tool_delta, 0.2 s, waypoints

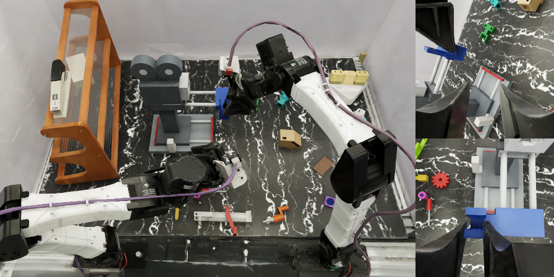R 25 684 513, -86 52 3, 2 -3 100, 20. L 1 691 383, 62 29 73, 38 70 -60, 34. Camera 921, -3 85 52, 100 4 0

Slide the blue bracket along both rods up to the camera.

R517498516505505499480 L500500500500500500501
